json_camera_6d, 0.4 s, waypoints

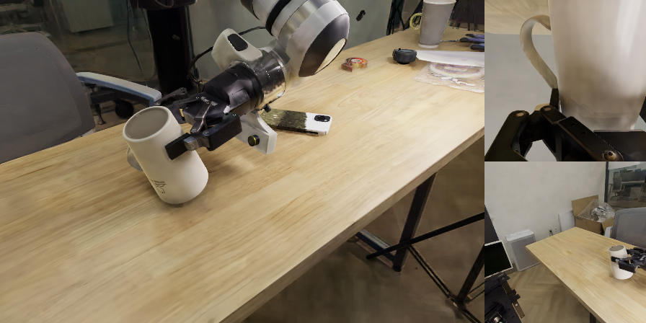R -120 -28 459, -73 53 -43, 66 41 -62, 73. Camera 332, -5 -83 -56
{"arm": {"position": [-0.120, -0.028, 0.459], "rotation": [0.153, 0.741, 0.654, 0.664, 0.413, -0.624], "gripper": 0.073}}

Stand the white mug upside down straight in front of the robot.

{"arm": {"position": [-0.103, -0.009, 0.484], "rotation": [0.208, 0.717, 0.665, 0.672, 0.389, -0.630], "gripper": 0.032}}
